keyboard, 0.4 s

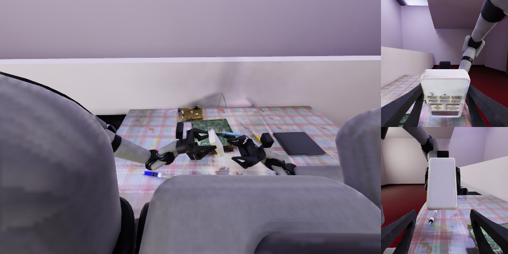R 170 376 238, -97 -25 1, 1 0 100, 78. L 79 316 237, 94 -35 -2, -2 0 -100, 58. Base. Camera 547, 0 72 70, 100 0 0

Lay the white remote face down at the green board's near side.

R> a38 r13 w1 L> x16
